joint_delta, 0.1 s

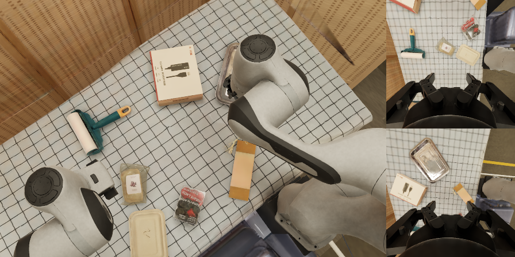R joints 4 -39 3 -154 1 113 45, 324 -213 298, -5 -2 -100, -99 -9 5, 85. L joints 1 -41 1 -154 0 113 47, 332 260 313, 0 -1 -100, -100 1 0, 85. Camera 121 96 1275, 23 -16 -96, -57 -82 0

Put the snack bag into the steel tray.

R541534525491524551494500 L522499532501529498542500
